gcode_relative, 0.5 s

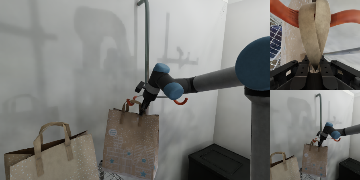R 645 -29 314, 47 -2 -89, 45 -86 25, 10. Camera 44 609 596, 71 -68 -17, -69 -72 1

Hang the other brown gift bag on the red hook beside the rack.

G91 G1 X-2.0 Y11.4 Z1.1 A5.9 B2.6 C-0.3 S82.6
